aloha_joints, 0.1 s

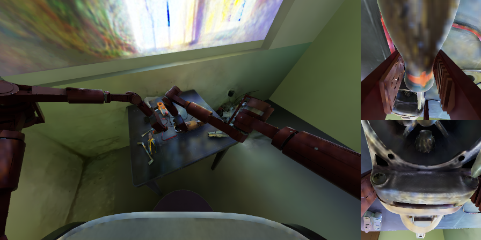R joints -7 111 27 -33 33 100 -65, 619 -14 57, 16 -33 -93, 93 38 3, 76. L joints -28 64 38 -85 57 -44 24, 586 134 74, 7 -35 -94, 91 40 -8, 26. Base. Camera 141 -1 663, 67 2 -74, 1 -100 -2
[-0.481, 1.121, 0.663, -1.491, 0.994, -0.770, 0.418, 0.28, -0.129, 1.945, 0.463, -0.573, 0.570, 1.745, -1.127, 0.83, 0.000, 0.000, 0.000]

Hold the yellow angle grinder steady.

[-0.399, 1.121, 0.599, -1.358, 0.848, -0.891, 0.549, 0.00, -0.134, 1.929, 0.470, -0.599, 0.590, 1.743, -1.147, 0.38, 0.000, 0.000, 0.000]
